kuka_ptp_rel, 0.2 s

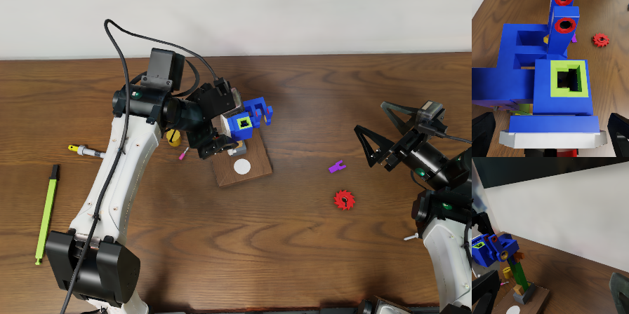R joints -21 75 41 34 -63 11, 374 -235 313, 75 66 -1, 65 -74 -19, 88. L joints -14 106 103 -62 39 54, 395 49 257, 17 -69 -71, -97 -24 -1, 89. Camera 50 42 932, 38 -1 -93, -3 -100 0

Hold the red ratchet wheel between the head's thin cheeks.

R: GRIP(89.7)
L: GRIP(89.8)
